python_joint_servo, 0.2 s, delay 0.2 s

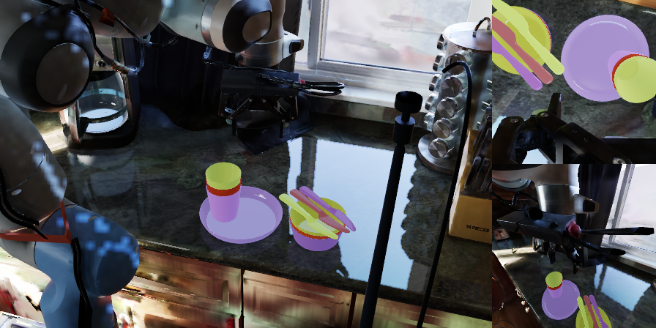R joints -12 -19 -10 -133 -3 116 -33, 416 -181 236, 0 0 -100, -21 98 0, 88. Camera -547 -463 889, 77 25 -59, 30 -95 0
arm.servo_j([-0.217, -0.325, -0.179, -2.325, -0.061, 2.019, -0.579])
arm.gripper.move(0.088)

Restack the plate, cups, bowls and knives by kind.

arm.servo_j([-0.209, -0.329, -0.183, -2.328, -0.062, 2.021, -0.574])
